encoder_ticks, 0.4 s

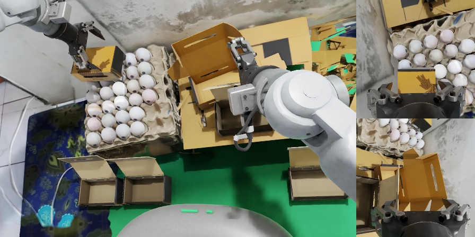R joints -35 40 -10 117 -25 -26 -46, 512 -87 378, 60 46 -66, 70 9 71, 97. L joints 130 62 -49 -63 -61 0 46, 611 314 323, 12 -10 -99, -99 1 -12, 96. Camera 161 -203 1006, 32 33 -89, 10 -94 -32
1652,2505,1930,3381,1762,1757,1528,97,3524,2755,1490,1330,1359,2043,2568,96

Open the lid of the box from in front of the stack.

1775,2609,1925,3232,1765,1778,1372,97,3524,2755,1490,1330,1359,2043,2568,97
